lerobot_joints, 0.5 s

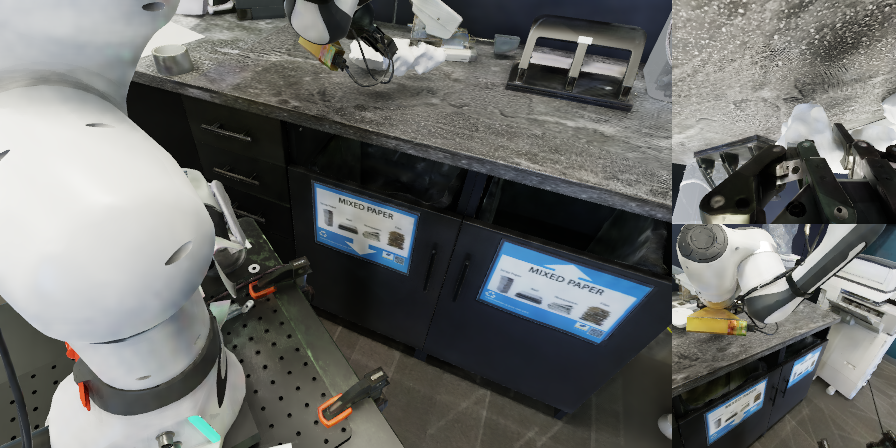R joints 16 26 27 -113 -91 143 113, 577 417 100, 72 -1 -69, 3 100 1, 23. Camera 55 -263 436, 35 62 -70, 87 -49 0
{"j1.pos": 15.9, "j2.pos": 26.0, "j3.pos": 27.0, "j4.pos": -112.8, "j5.pos": -90.6, "j6.pos": 142.7, "j7.pos": 113.1, "grip.pos": 26}

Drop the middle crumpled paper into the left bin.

{"j1.pos": 14.3, "j2.pos": 25.5, "j3.pos": 28.4, "j4.pos": -113.5, "j5.pos": -88.7, "j6.pos": 143.0, "j7.pos": 110.4, "grip.pos": 0}
